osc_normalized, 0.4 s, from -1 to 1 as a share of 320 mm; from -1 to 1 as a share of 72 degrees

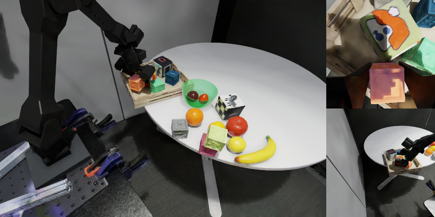R 416 182 65, 33 11 -94, 35 -94 1, 49. Camera 73 -383 501, 47 53 -70, 75 -66 0

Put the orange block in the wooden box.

[0.001, -0.001, -0.050, -0.001, 0.000, -0.007, -0.47]
